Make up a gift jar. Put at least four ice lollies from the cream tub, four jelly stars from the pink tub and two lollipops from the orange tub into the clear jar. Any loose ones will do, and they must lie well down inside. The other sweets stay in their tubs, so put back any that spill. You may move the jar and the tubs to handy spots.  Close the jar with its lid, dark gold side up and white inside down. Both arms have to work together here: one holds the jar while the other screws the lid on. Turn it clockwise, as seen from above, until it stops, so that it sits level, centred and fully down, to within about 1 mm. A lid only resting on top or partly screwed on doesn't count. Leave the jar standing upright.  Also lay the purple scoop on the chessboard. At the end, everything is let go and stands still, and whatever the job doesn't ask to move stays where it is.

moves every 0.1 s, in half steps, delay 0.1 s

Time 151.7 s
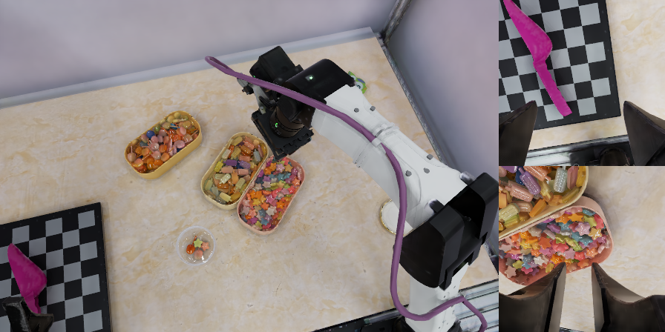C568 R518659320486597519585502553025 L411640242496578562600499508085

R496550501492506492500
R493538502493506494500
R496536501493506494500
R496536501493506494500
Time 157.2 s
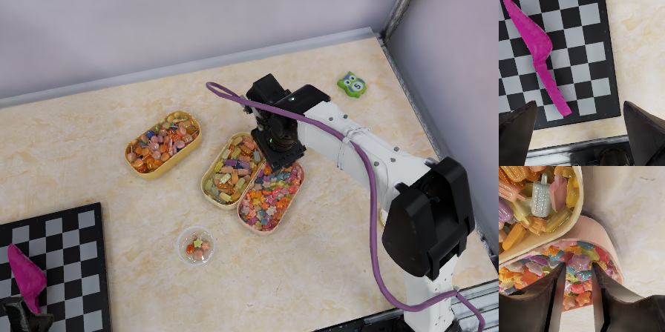C568 R518676319491598515587501550025 L411640242496578562600499508085

R497506505502500500482
R498506501500500500488
R500506500500500500491
R500506500500500500491
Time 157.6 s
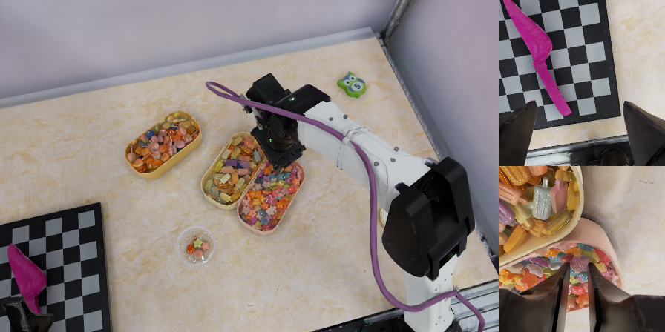C568 R518676320490598516587501550017 L411640242496578562600499508085

R500506500500500500491
R500506500
R500506500
R500506500
R500506500
R500504500
R500506500
R500504500
R500506500
R500502500
R500498500
R500492500
R500484500
R498476500
R498470500
R500470500
R500470500
R502474500
R500474498
R500474500
R500476500
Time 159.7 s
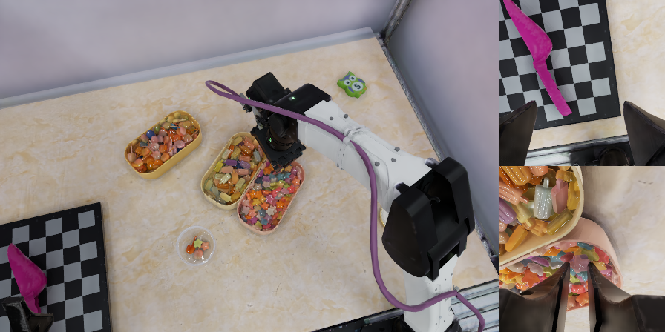C568 R518675320490598516587501550017 L411640242496578562600499508085

R502480500
R503490497
R503496495
R500496498
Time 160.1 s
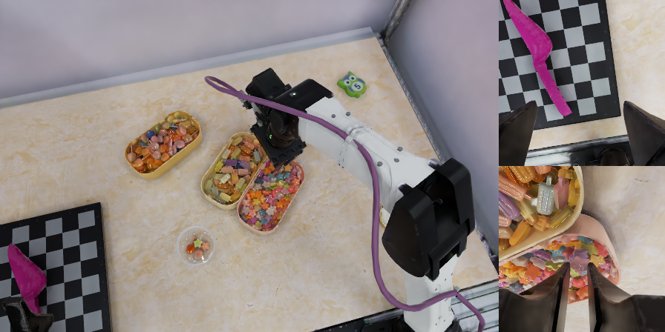C568 R518673320490598516587501550017 L411640242496578562600499508085

R500496502
R499496504
hold
hold
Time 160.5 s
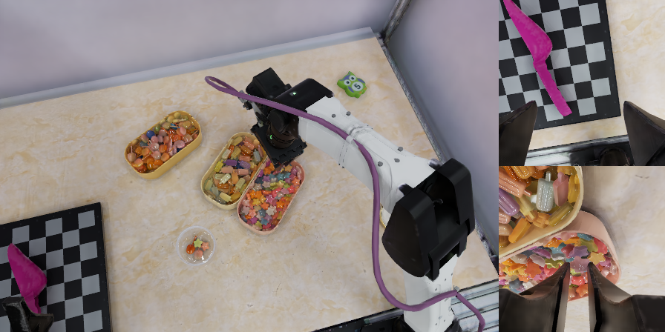C568 R518673320491598515587501550017 L411640242496578562600499508085

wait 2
R498484501
R498466501
R500436502
R503416497
R503424488
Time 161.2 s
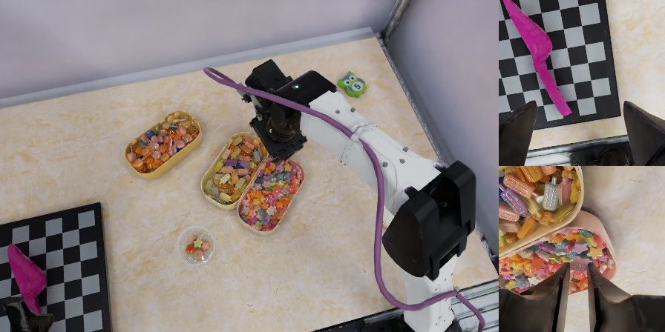C568 R517666321489598518587501550017 L411640242496578562600499508085

R505448479493498496490
R474484438491482494490
R435506406493468496490
R398512380496456499490
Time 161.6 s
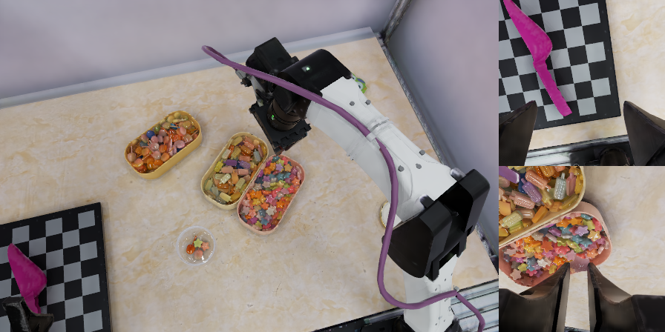C568 R515656320487597519586501552017 L411640242496578562600499508085

R382510368501450502490
R381502380506450508490
R387500392508452510490
R389500398507454512490
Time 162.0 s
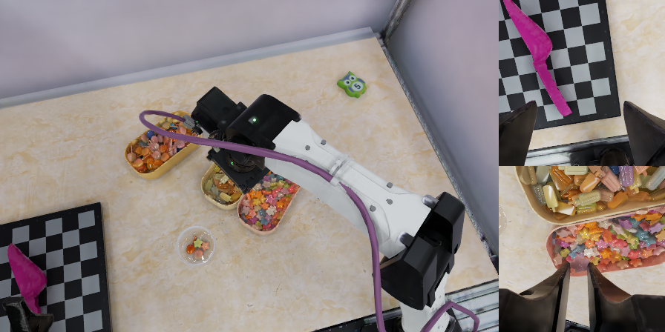C568 R497657300483597515569501572017 L411640242496578562600499508085

R388504396507454512490
R384506393506452510490
R380510394506452510490
R403534425504464507490
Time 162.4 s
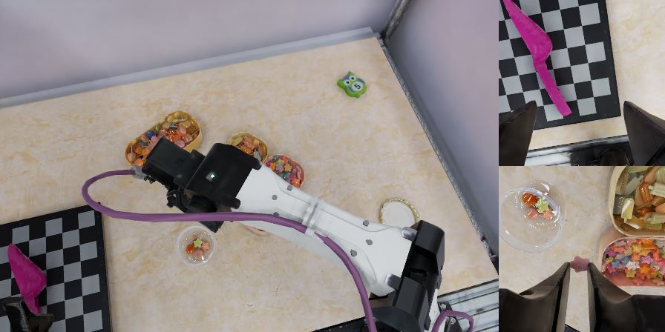C568 R480655283474596514550501587017 L411640242496578562600499508085

R436570451501476502490
R472572481499488498490
R488562497499494498490
R491544502
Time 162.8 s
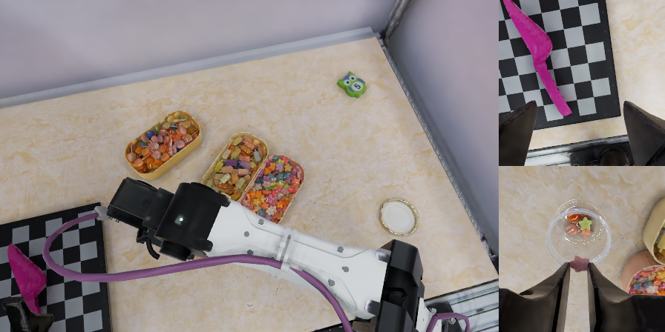C568 R470658274469594512537500593017 L411640242496578562600499508085

R494538501
R496536499
R499536498497498495490
R500532498497498495490
